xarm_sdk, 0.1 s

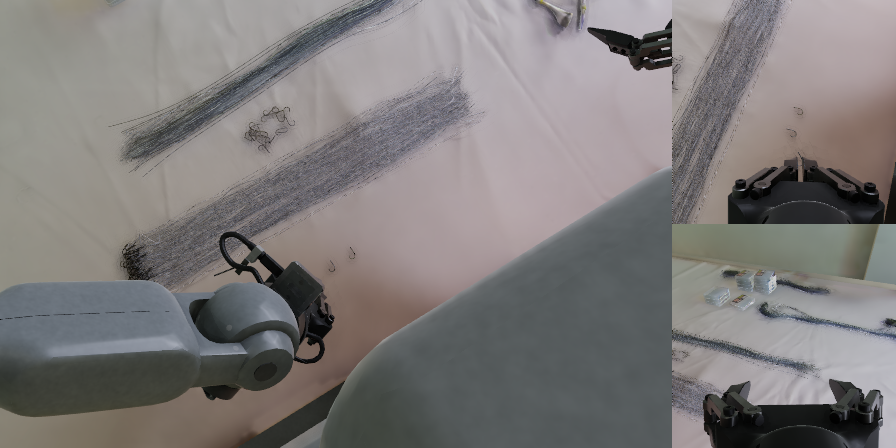R 299 -454 226, 76 29 -58, 37 -93 1, 89. L 213 -15 34, 11 -33 -94, -95 -30 -1, 7. Camera 116 17 1091, 15 -9 -98, -52 -85 0
right.set_servo_cartesian([299.0, -454.3, 226.1, 178.8, -54.5, 22.5])
right.set_gripper_position(850)
left.set_servo_cartesian([212.9, -14.9, 34.1, -179.2, -20.3, -73.0])
left.set_gripper_position(69)

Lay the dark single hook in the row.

left.set_servo_cartesian([213.9, -14.9, 33.0, -179.7, -20.1, -63.3])
left.set_gripper_position(46)
